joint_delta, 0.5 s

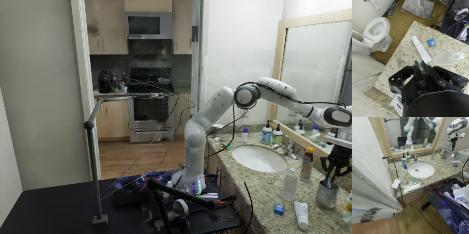R joints -16 37 -22 -76 -11 94 -55, 485 -427 170, -47 -17 -87, -33 94 0, 18. Camera -408 -1120 744, 25 92 -30, 97 -26 0

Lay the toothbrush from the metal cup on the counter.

R499469495497491474486482
